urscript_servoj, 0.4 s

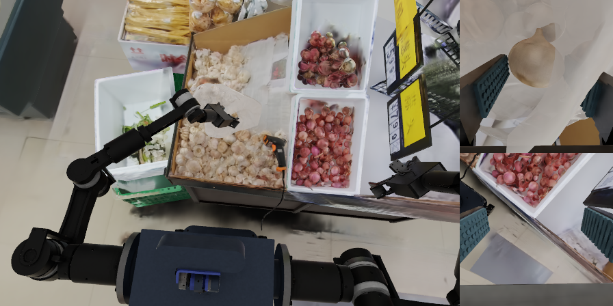R joints 51 -3 -110 101 123 -20, 300 -498 453, 29 -1 -96, 61 -77 20, 84. L joints 8 91 -47 105 -53 -10, 617 -22 142, 45 -31 -84, 65 75 7, 56. Camera 54 -45 1295, 32 1 -95, 7 -100 1
servoj([0.8902, -0.0534, -1.9214, 1.7547, 2.1412, -0.3450]) # right
rq_move(0) # right
servoj([0.1326, 1.5843, -0.8289, 1.8367, -0.9231, -0.1748]) # left
rq_move(87) # left

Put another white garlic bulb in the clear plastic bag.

servoj([0.1347, 1.5893, -0.8211, 1.8379, -0.9207, -0.1728]) # left
rq_move(39) # left
